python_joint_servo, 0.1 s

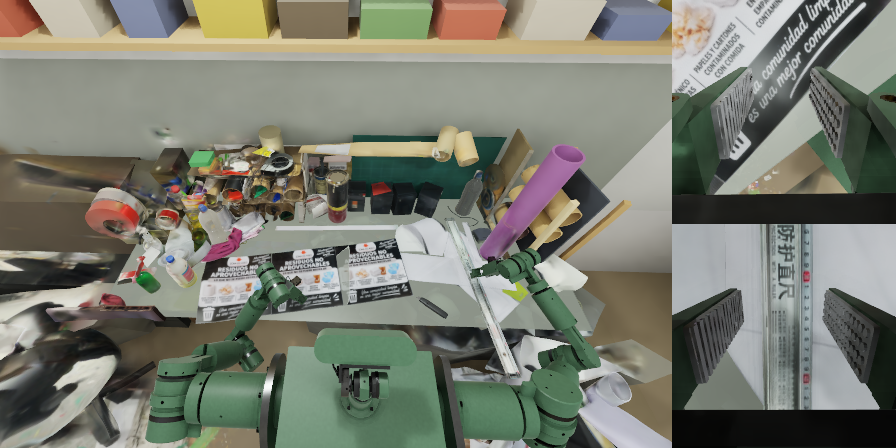R joints 146 -46 43 85 57 -87 -159, 537 -542 65, 32 3 -95, 11 -99 0, 54. L joints -112 -97 136 -123 -11 128 -16, 404 212 86, 20 -17 -96, -62 -78 1, 39. Camera -90 38 1190, 62 3 -79, 4 -100 -1
right.servo_j([2.556, -0.804, 0.751, 1.480, 0.993, -1.521, -2.768])
right.gripper.move(0.054)
left.servo_j([-1.949, -1.701, 2.368, -2.149, -0.186, 2.230, -0.280])
left.gripper.move(0.039)

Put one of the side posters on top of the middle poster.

right.servo_j([2.576, -0.761, 0.787, 1.564, 1.031, -1.598, -2.736])
right.gripper.move(0.056)
left.servo_j([-1.991, -1.753, 2.443, -2.013, -0.227, 2.139, -0.203])
left.gripper.move(0.040)
